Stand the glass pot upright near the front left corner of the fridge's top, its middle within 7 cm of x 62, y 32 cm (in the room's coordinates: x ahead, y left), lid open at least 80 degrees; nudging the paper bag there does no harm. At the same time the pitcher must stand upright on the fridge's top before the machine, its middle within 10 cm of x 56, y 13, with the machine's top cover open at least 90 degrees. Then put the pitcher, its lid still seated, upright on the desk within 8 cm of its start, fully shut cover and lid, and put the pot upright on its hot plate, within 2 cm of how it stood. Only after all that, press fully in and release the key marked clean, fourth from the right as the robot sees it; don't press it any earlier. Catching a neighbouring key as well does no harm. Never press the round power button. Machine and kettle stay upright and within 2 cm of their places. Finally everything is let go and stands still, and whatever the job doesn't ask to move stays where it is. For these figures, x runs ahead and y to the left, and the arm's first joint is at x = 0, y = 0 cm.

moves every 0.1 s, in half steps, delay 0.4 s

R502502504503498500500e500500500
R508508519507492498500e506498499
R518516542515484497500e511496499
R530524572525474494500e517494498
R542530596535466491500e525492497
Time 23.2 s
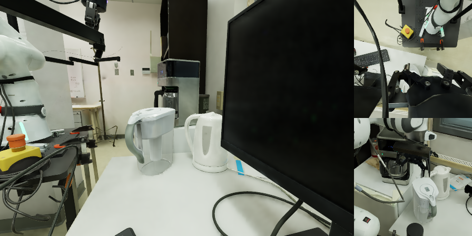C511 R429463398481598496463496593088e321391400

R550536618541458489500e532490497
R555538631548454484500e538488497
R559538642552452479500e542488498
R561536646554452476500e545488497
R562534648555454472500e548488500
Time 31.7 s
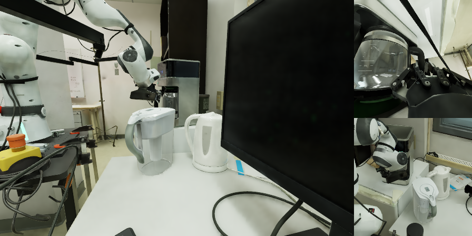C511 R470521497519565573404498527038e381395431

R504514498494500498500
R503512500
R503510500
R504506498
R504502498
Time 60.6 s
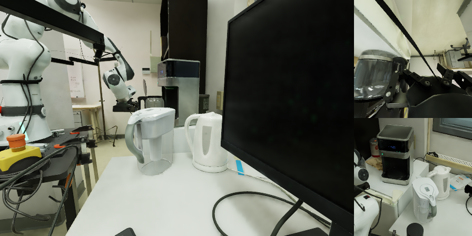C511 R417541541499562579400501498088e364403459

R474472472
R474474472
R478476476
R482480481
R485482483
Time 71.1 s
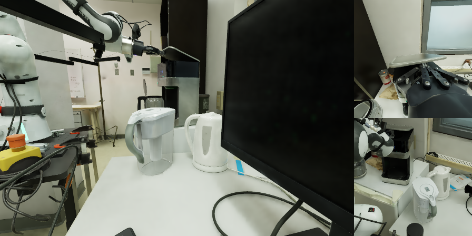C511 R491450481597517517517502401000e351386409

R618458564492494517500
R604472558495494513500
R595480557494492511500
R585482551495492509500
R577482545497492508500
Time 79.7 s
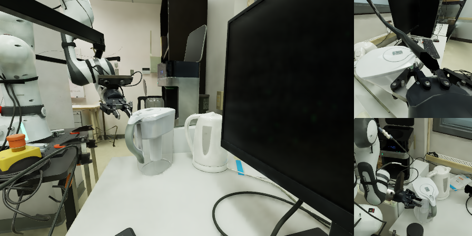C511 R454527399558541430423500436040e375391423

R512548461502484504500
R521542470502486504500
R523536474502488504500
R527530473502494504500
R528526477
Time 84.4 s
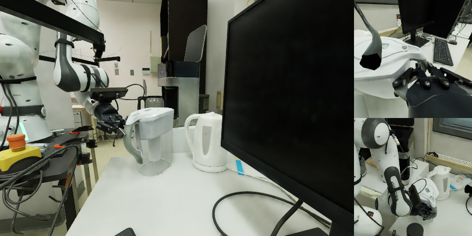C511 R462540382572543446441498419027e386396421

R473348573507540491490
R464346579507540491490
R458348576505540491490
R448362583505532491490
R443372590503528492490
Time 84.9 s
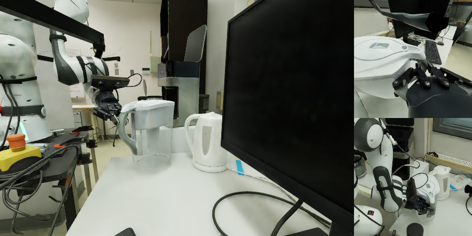C511 R457527384560543433427495432027e374390416

R443394593502518491490
R447408593502510491490
R453420590502506491490
R456430592502500491490
R461434596502494491490
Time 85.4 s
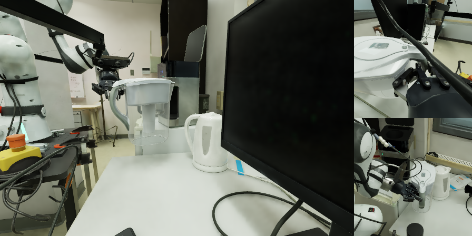C511 R444505397540543419411496454027e353386407

R466438598502490491490
R472446605502484491490
R472452610502476491490
R478456610502474491490
R480462614502468491490
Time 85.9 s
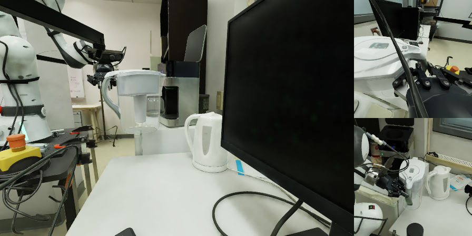C511 R433499408537543418410496457027e346386403

R480464616502466491490
R481468615502466491490
R489472621505460491490
R498476626506456492490
R503478609506462495490
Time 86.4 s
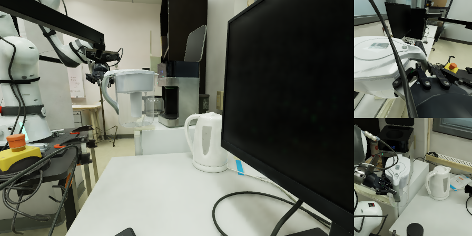C511 R427497425550543425418496444026e343386402

R522478611505458494490
R539480612506456492490
R538480598506462492490
R540482595506464492490
R541484588505466494490
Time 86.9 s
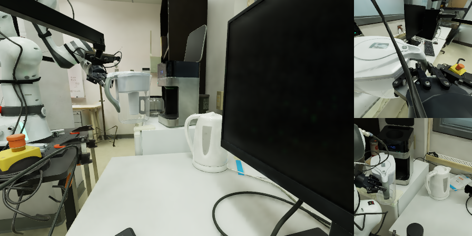C511 R424497439564543436431496428026e342386402

R542484586506466495490
R540484579506472495490
R536484571506476495490
R532482566506480495490
R530482562508482496490
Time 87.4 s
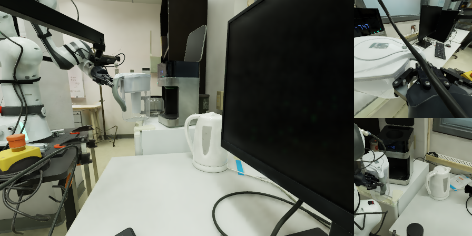C511 R430498448575543449445497416026e343386403

R529482561508484496490
R529480561508484496490
R529480561508484496490
R527480559508484496490
R523478556508488496490
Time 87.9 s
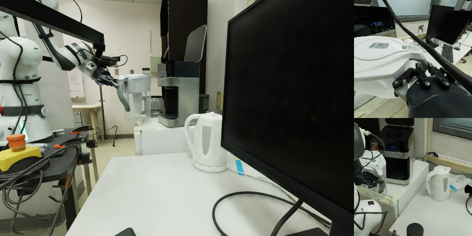C511 R433499453580542458455496411026e344386404

R519478550508490496490
R516476548508492496490
R516476548508492496490
R516476545508494496490
R516476545508494496490
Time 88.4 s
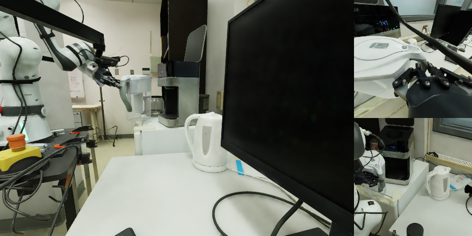C511 R436500456582542462460496408026e344386405

R514476541508494496490
R511482531505496497490
R505490519
R499498507
R497504500
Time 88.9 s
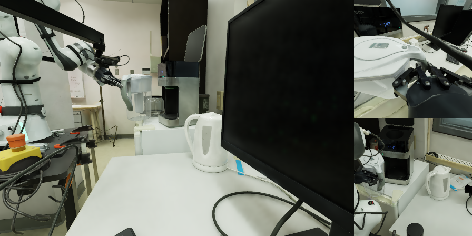C511 R437498459583542464462498408026e345386405

R496504499
R496504499
hold
hold
hold
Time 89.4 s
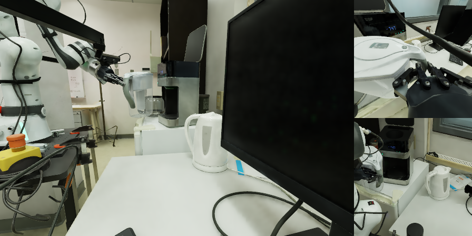C511 R438496462584542466463500407026e345386405

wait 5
R503502505
R509504512
R519510525500498500490
R529514538
R536520545502496501490
R540526549
R534526534
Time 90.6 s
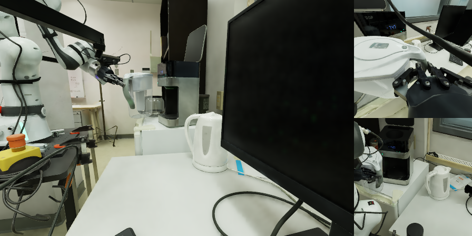C511 R438497462584542467463499407026e346386407

R532530525502500501490
R529534518
R524528511
R521528506
R518528504
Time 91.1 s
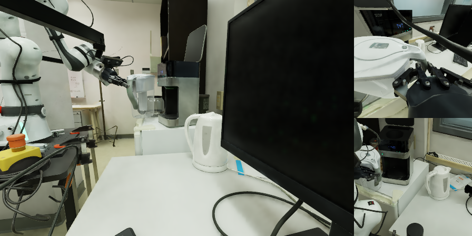C511 R441499469586542469466500406026e349386413

R516522500
R514522498
R515522497
R515522497
R515524497
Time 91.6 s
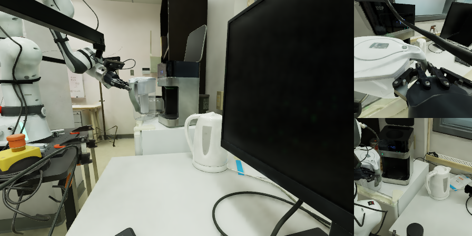C511 R443503471586541469467500406026e353386418

R514524495
R514522495
R514518495
R514514495
R514510495
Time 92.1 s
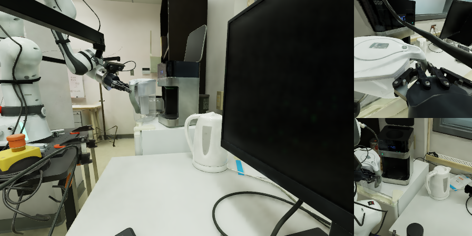C511 R443505471586541469467500406026e354386421

R514508495
R511506496
R508506496
R504504498
hold
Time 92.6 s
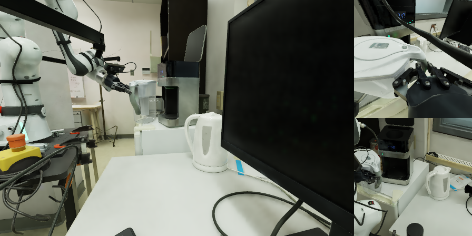C511 R443507471586542469466500406027e355387422

hold
hold
hold
hold
hold
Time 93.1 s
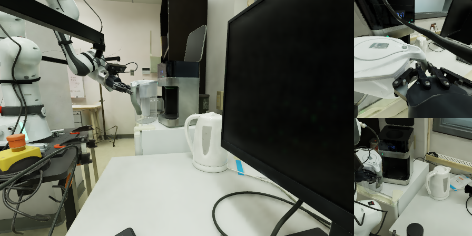C511 R445507471585542469466500406027e356387422

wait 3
R497504500500498500514
R497504500500498500513
R497504500500500500513
R494508495495500503506
R493508492494500505500
R493508492494500505500
R492508494494500505500
R494506495495500503500
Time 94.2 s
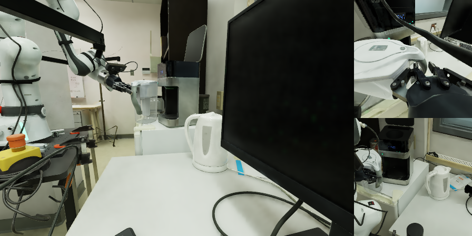C511 R445506472586541470466503406040e356387422

R495506496
R495506496
R495504496
R489504501
R484504505
R475502509
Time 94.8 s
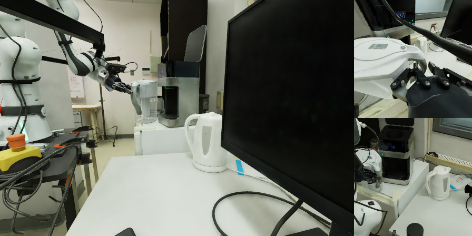C511 R445507471586542469466501406040e356387422

R471500511
R473498509
R481494505
R483492502
R484490500
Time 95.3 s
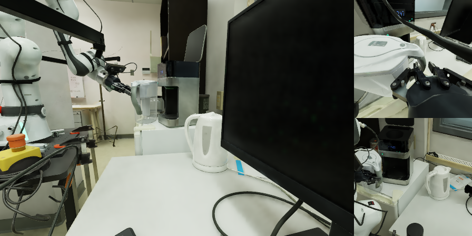C511 R442508472585543469466500406040e355387423

R482490501
R480490502
R484490500
R488488499
R495488496
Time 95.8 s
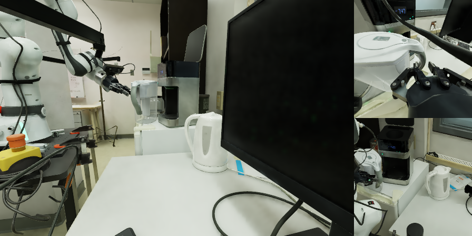C511 R439509473584544469466500406040e355387423

R497488495
R498488496
R498488496
R498490496
R497494498
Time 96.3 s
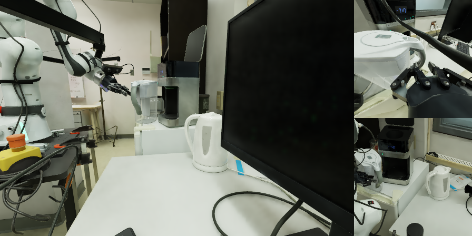C511 R437509474584544469466500406040e354387423

R497496498
R498496499
hold
hold
hold
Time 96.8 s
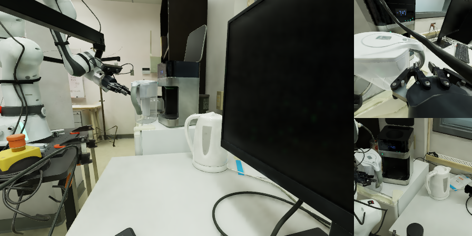C511 R437508474585542469466499406040e354387423

hold
hold
hold
R506502499
R510500497
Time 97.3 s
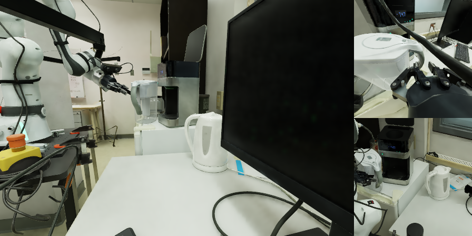C511 R437507473585542469466500406040e354387422

R519500495
R529498492499498502500
R537498488
R539496490
R537498491
R531500496
R531502499500494503500
R532502497500494503500
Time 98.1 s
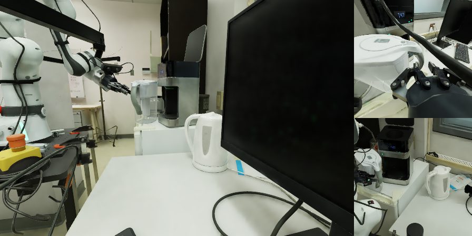C511 R439507472585541468465500406040e354387422

R535502497499494504500
R531502496501496506500
R524504498501496506500
R520502500
R518504499
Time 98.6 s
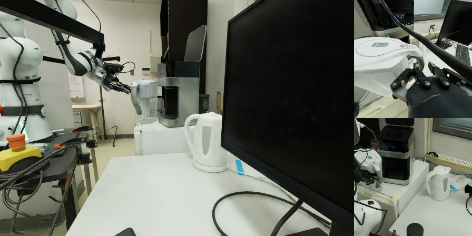C511 R442506471586540469465500406040e354387422

R518504499
R518504499
R514502501
R510500503
R505500504
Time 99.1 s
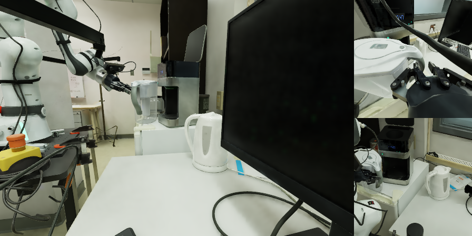C511 R443506470586541469466501406040e355387421

R501500506
R499500504
hold
hold
hold
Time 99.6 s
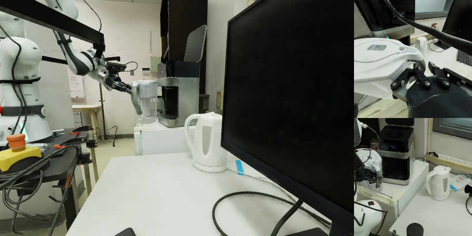C511 R445506470585543470467500406040e355387421

R499500502500500500460
R499500502500500500460
R499500502500500500464
R500500497498502499473
R500500497500502497473
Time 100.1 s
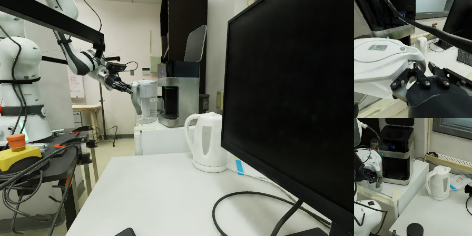C511 R446506470585543470467500406036e355387421

R500500497500502497473
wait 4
R498492496
R497484498
R494470495
R491458493
R482446481
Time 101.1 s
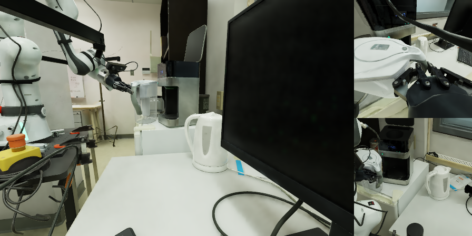C511 R445506471586543471468500405027e355387421

R473434473501502498490
R459428458502508497490
R449424448504510495490
R441422439508518493490
R438424434509524492490
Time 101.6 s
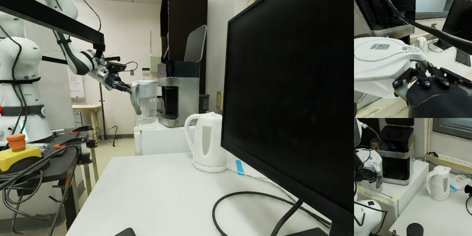C511 R444506469584543468466497406027e353386418

R436428430509534492490
R436432430507538491490
R454440452507530491490
R464446449507532491490
R467448441507536491490
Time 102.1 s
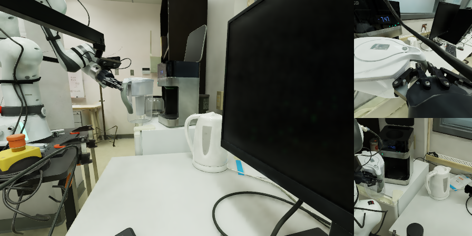C511 R435501458579544458455495411027e348386410

R477450452507530491490
R492452445509530489490
R505452435511534489490
R513456434511532489490
R525458423511536489490
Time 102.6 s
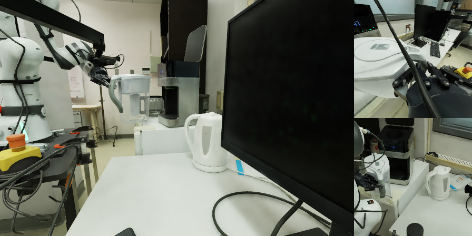C511 R424498443566542438434493425027e345386405

R531460418510536487490
R535460413510536487490
R542464414508534486490
R551468415508528486490
R559468422507524485490
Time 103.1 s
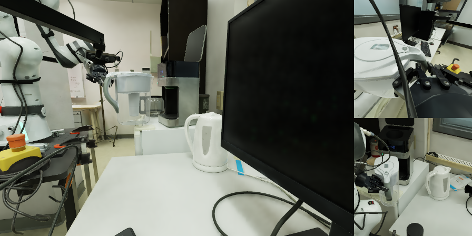C511 R425496430553542427421493439027e344386403

R568478426507516485490
R576488432507508485490
R580500436507502485490
R582510440507496488490
R581516442507492488490
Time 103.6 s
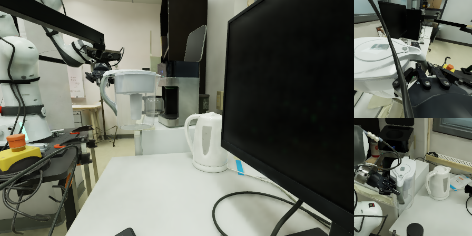C511 R429496415539542418412493454027e345386402

R581520444507490488490
R582524447505484487490
R582526447505478487490
R570522459507478488490
R566528460509470489490
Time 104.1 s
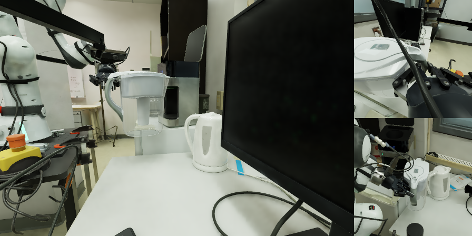C511 R442501400540543419412494454027e349386403

R567532463509464489490
R567538463509456489490
R562544460510456490490
R554552466509462492490
R547558473511468493490
